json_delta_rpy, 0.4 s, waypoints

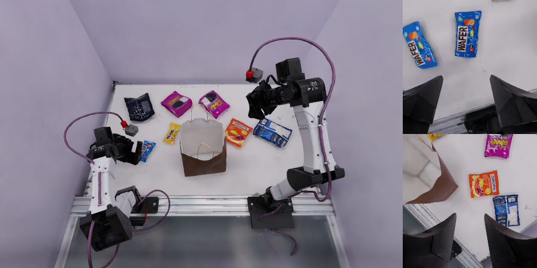R 285 -191 359, 42 49 -76, 75 -66 -1, 49. L 205 327 127, 53 -20 -82, -34 -94 1, 84. Camera -163 14 969, 49 -1 -87, -1 -100 1

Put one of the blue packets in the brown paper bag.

{"right": {"position": {"x": 0.0, "y": 0.1, "z": 0.1}, "rotation": {"roll": 0.0, "pitch": -0.1, "yaw": 0.0}}, "left": {"position": {"x": 50.8, "y": -12.7, "z": -80.6}, "rotation": {"roll": -0.3, "pitch": -0.6, "yaw": -5.3}, "grip": 0.95}}
